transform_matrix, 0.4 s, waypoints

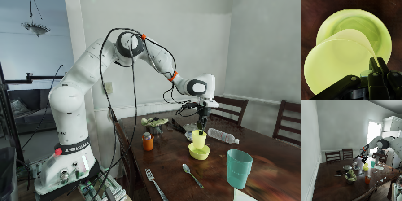R 571 -340 129, -13 0 -99, 99 9 -13, 4. Camera -115 -600 485, 70 69 -21, 70 -72 -3
matrix: -0.092 0.987 -0.134 0.571 0.996 0.092 -0.003 -0.340 0.010 -0.133 -0.991 0.129; gripper: 0.004

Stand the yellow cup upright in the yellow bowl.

matrix: -0.087 0.989 -0.117 0.578 0.996 0.087 -0.009 -0.348 0.002 -0.117 -0.993 0.079; gripper: 0.000
